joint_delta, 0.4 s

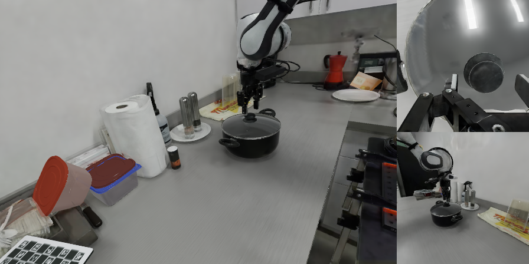R joints -5 23 -4 -117 1 140 1, 585 -98 170, -2 0 -100, 19 98 0, 72. Camera 255 597 481, 60 -66 -45, -77 -62 -13

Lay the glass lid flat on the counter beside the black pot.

R493519506496512535490501
